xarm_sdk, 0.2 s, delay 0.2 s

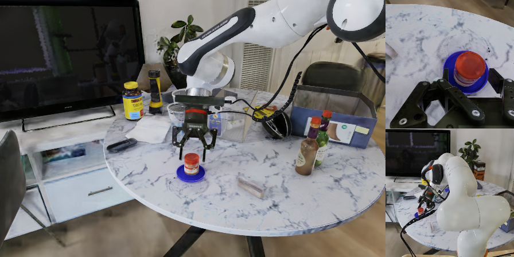R 622 210 40, -49 51 -71, 72 70 1, 66. Camera 152 596 460, 69 -56 -46, -63 -77 1
arm.set_servo_cartesian([622.0, 209.7, 40.4, 179.1, -44.7, 134.9])
arm.set_gripper_position(640)

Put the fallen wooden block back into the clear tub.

arm.set_servo_cartesian([599.0, 184.5, 117.4, 180.2, -44.9, 135.3])
arm.set_gripper_position(361)
